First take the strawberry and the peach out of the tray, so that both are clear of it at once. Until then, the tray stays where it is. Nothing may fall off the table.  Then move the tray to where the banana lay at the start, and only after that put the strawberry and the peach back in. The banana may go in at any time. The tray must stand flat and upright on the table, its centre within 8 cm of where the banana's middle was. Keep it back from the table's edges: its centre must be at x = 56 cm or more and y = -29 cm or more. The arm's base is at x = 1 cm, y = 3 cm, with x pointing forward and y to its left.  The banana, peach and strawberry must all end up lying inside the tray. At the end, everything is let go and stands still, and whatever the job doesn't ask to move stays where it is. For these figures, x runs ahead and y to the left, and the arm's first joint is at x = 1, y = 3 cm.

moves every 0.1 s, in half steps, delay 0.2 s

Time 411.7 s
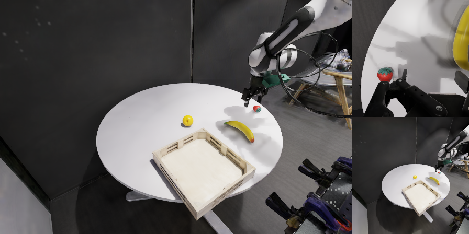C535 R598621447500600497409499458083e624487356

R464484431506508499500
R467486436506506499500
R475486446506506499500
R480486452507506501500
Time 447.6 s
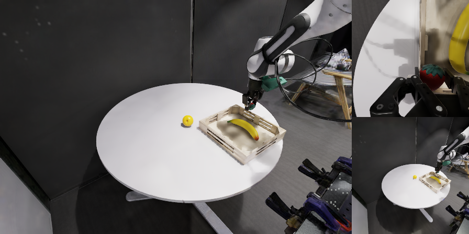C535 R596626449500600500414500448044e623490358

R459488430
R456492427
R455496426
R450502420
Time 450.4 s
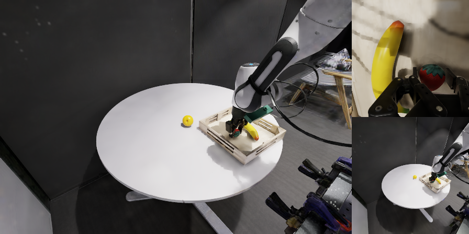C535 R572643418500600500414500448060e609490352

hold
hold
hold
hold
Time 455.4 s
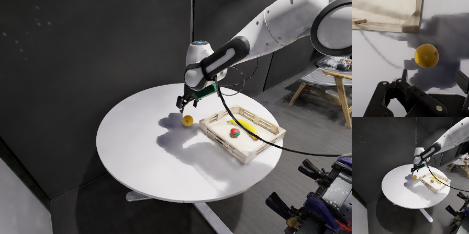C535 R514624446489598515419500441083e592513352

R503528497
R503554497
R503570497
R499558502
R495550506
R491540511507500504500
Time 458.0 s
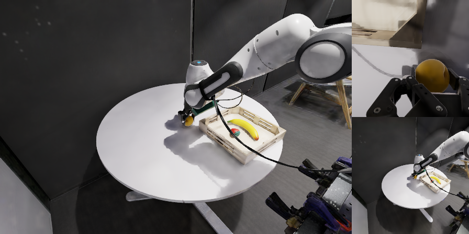C535 R514642445489598516419500441057e590527354

R503502497
R504502495
R504502495
R504502495
R504502495
R504502495
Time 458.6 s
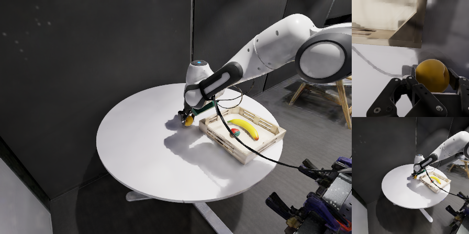C535 R514642445489598516419500441057e590526353

R504502495
R504502495
R504502495
R504502495
R504502495
R504502495
R514456493
R522412492
R548376485
R572350479
R564378475
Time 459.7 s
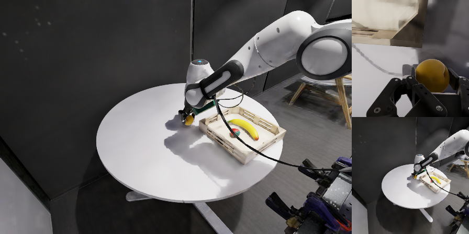C535 R515638446488598517419501441057e592520353

R578404466494498498490
R584430461496494499490
R593444457496494499490
R571454465497494500490
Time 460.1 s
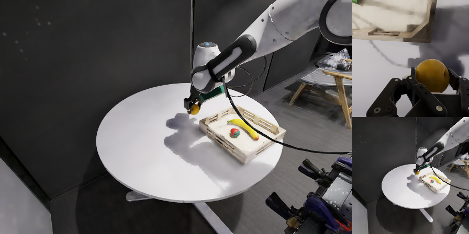C535 R525623445490598517418501443057e596505352

R573466465497494500490
R575476463499492502490
R584486461499492502490
R565486468497492503490
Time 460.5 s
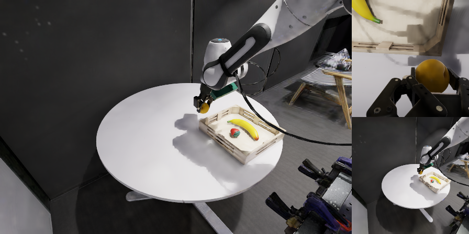C535 R536621442490598516418502443057e601495350

R559502473497494503490
R550518474497494503490
R547534474497494503490
R532526480499494504490
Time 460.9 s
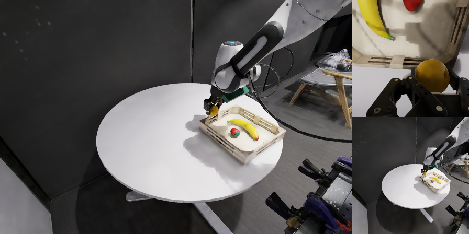C535 R548625439491598516418502443057e604491350

R517528488499494504490
R504530495499494504490
R494534501499494504490
R492536504501494506490
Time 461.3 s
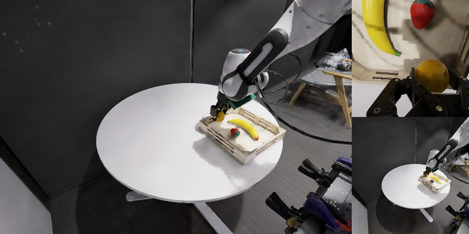C535 R554631435491598515418502443057e606492352

R491532508501494506490
R490524510501494506490
R490516512499494504490
R487512513499494504490
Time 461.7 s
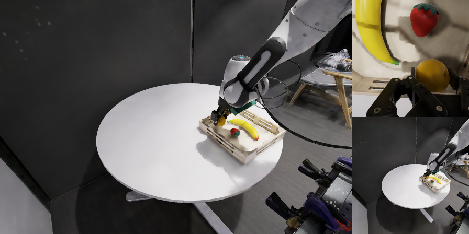C535 R555637434491598515418502443057e605495353

R484504516501494506490
R482506516501494506490
R480508517501494506490
R480508517501494506490
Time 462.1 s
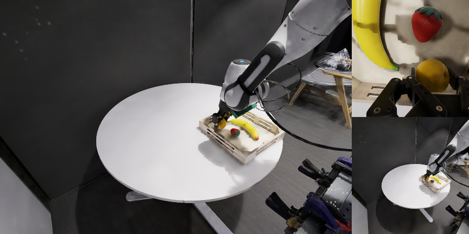C535 R556640434491598515418502443057e605496354

R479504519501494506490
R479500519499494504490
R480500517499494504490
R480500517499496504490
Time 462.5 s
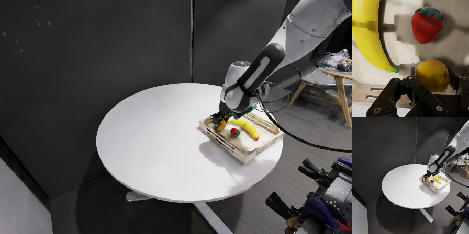C535 R556641434491598516418502442057e605497354

R480500517499496504525
R484500516500496503525
R490500510499498502525
R492498506499498502519
R495496503499500502509
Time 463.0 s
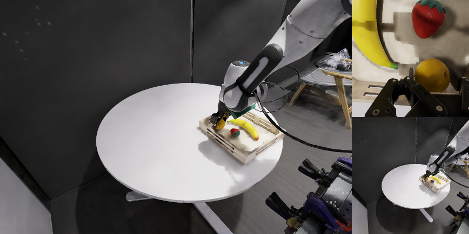C535 R554641435490598516419501441072e605498355

R497496500
hold
R501498496
R501500496
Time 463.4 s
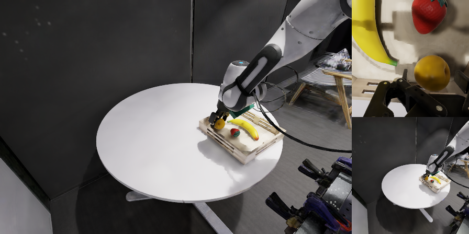C535 R553641436488598516419500441081e605499355

R503500497
hold
hold
hold
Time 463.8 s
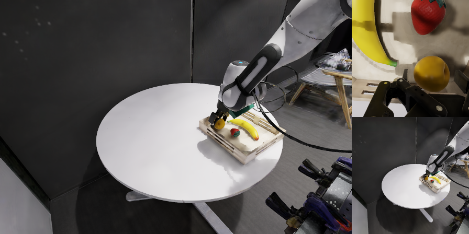C535 R553641436489598515419500441081e605498355

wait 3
R501448498
R503400497
R506354489
R512324479
R518364468
R532374446
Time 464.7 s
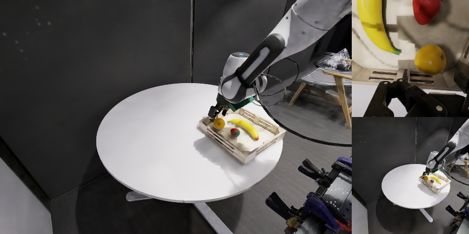C535 R552627439488598516419500441081e607491352

R543382426
R539416434
R532444446
R525472461
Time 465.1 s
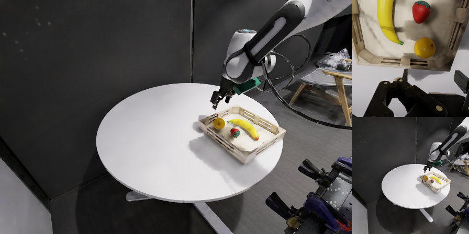C535 R554609434489598516419500441081e611479344

R519490471
R514498480
R510496485
R506494489
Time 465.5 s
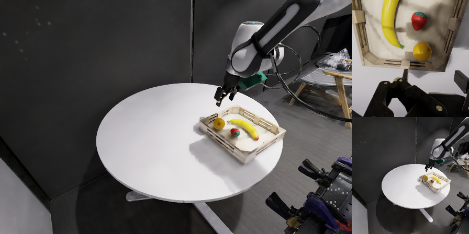C535 R556607431489598515419500441081e614474341

R504492495
R501492498
R499496502
hold
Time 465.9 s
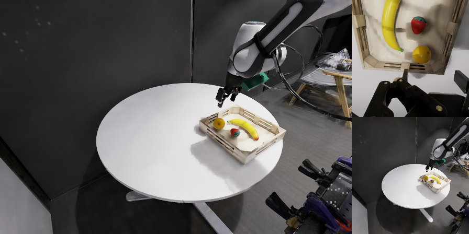C535 R558606429489598515419500441081e614473340

R497502503
R497504503
R497504503
R497502503
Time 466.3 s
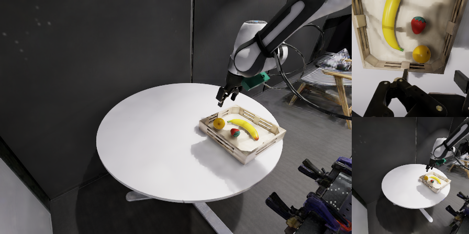C535 R558605429489598515419500441081e615473339

R497502503
R497502503
R497502503
R497502503
R497502503
R497502503
R497502503
R497502503
R497502503
R497502503
R497502503
R499502504
R499502504
R499502502
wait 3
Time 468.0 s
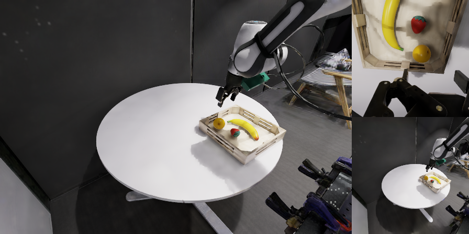C535 R557606429489598515419500441081e614473340

hold
hold
hold
hold
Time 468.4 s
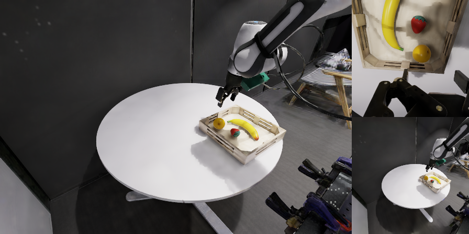C535 R557606429489598515419500441081e614473340

done
